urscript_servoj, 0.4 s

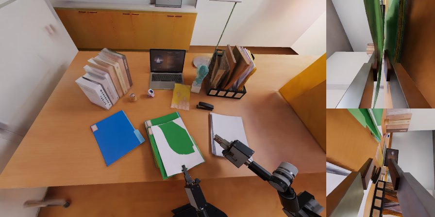R joints 113 -82 -110 -116 9 58 -82, 604 -177 108, 91 35 -24, 22 8 97, 25. L joints -72 -112 155 -88 112 63 10, 516 52 55, 100 5 0, 0 0 -100, 8. Torso joints 498. Base. Camera 483 208 745, 52 -19 -83, -28 -96 4
servoj([1.9681, -1.4386, -1.9281, -2.0296, 0.1636, 1.0144, -1.4270]) # right
rq_move(169) # right
servoj([-1.2504, -1.9484, 2.7084, -1.5413, 1.9468, 1.1028, 0.1754]) # left
rq_move(226) # left
set_torso([0.498])
set_base([0.000, 0.000, 0.0000])

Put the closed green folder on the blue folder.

rq_move(170) # right
servoj([-1.2405, -1.9707, 2.7255, -1.5895, 1.9308, 1.0921, 0.2487]) # left
rq_move(255) # left
set_base([0.000, 0.000, 0.0001])
